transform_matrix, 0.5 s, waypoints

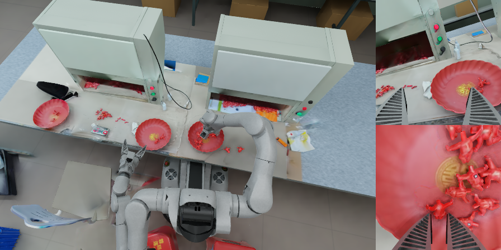R 536 -116 27, 22 -23 -95, 62 78 -5, 27. L 361 391 147, 92 3 -38, -10 -95 -30, 119. Camera -118 33 1321, 48 3 -88, 8 -100 0
right matrix: -0.755 0.618 0.221 0.536 0.574 0.785 -0.235 -0.116 -0.318 -0.050 -0.947 0.027; gripper: 0.027
left matrix: 0.369 -0.096 0.925 0.361 -0.312 -0.950 0.026 0.391 0.876 -0.298 -0.380 0.147; gripper: 0.119

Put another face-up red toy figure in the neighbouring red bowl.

right matrix: -0.757 0.616 0.216 0.532 0.574 0.786 -0.228 -0.113 -0.310 -0.049 -0.949 0.036; gripper: 0.029
left matrix: 0.368 -0.096 0.925 0.361 -0.312 -0.950 0.026 0.391 0.876 -0.298 -0.380 0.147
